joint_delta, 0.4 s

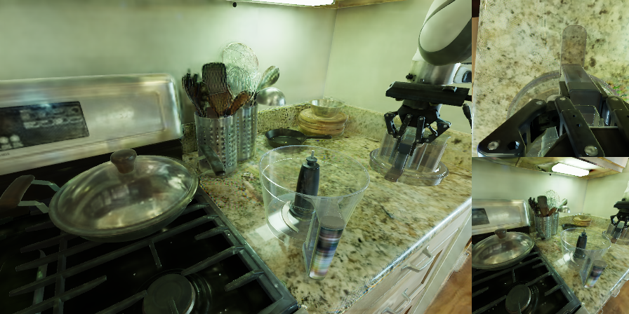R joints -15 6 -2 -138 0 144 57, 474 -148 104, 0 0 -100, 96 27 0, 29. Camera 199 506 366, 78 -42 -45, -48 -88 -1

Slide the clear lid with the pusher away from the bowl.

R555486554526493463307471
